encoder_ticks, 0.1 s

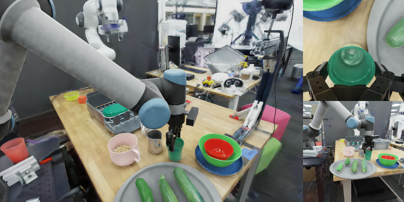R joints -211 -53 96 -133 -90 34, 622 -213 80, 1 0 -100, -91 -42 -1, 73. Camera 255 -545 506, 56 71 -42, 77 -64 -6
-350,1440,3138,538,1025,2439,73

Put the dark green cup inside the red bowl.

-350,1438,3135,549,1025,2439,33
